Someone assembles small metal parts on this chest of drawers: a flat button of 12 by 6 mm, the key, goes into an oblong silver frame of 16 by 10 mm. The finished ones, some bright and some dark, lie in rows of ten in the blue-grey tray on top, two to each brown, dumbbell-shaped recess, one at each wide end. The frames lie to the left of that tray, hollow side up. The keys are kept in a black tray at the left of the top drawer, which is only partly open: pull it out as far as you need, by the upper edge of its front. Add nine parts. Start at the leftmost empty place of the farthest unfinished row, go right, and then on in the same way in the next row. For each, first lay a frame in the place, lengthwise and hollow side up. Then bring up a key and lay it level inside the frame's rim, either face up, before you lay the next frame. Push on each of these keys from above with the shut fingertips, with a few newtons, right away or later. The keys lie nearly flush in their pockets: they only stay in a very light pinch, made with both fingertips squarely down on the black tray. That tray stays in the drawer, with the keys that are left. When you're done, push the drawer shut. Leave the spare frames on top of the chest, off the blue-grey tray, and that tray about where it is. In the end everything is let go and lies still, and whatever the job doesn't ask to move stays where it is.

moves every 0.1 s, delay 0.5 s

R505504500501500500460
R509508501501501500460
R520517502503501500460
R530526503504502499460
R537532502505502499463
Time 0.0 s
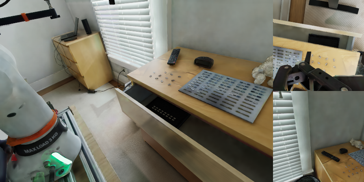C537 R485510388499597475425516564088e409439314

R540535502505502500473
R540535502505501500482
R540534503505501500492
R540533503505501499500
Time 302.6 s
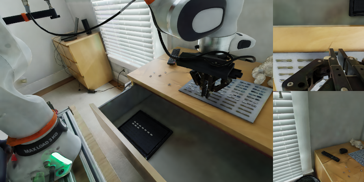C537 R553589345502600500437501578012e460453322

R536503495501498502500
R538504496501498502500
R538505497501497502500
R539504497501497503500
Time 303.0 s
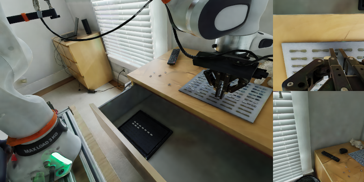C537 R564589342502600500437502578012e466458322

R533503498501497503500
R529508500501497502500
R524511502501497502500
R520513503501497502500
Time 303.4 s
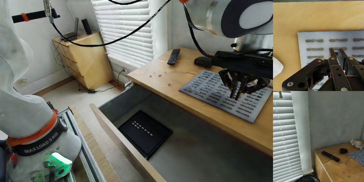C537 R575590338502600499438502578012e473464321

R517513503501497502500
R514511503501497502500
R510507503501497502500
R507506504501497502500
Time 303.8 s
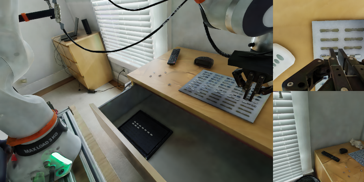C537 R583591336501600499438502578012e478470321

R506506504501497502500
R505508504501497502500
R505509504501497502500
R503507504501497502500
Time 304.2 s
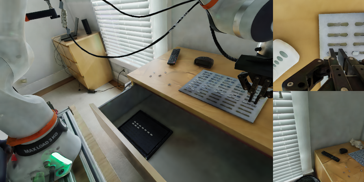C537 R587594336501600499438502578012e481474321

R502504504501497502500
R501502505501497502500
R500500505501497502500
R500499505501497501500
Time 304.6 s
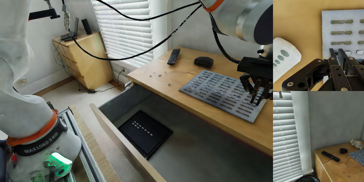C537 R589596335501600499438501579012e483477321

R499499505501497501500
R499500505501497501500
R499500505
R499501505
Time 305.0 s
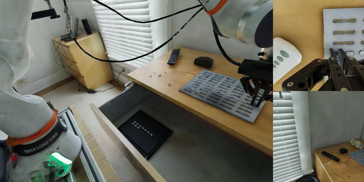C537 R590597335501600499438501579012e484478321

R500501504
R500500503
hold
hold
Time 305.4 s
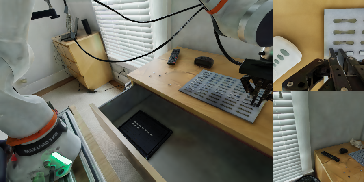C537 R590597335500600499436501577012e484478321

hold
hold
hold
R500502499
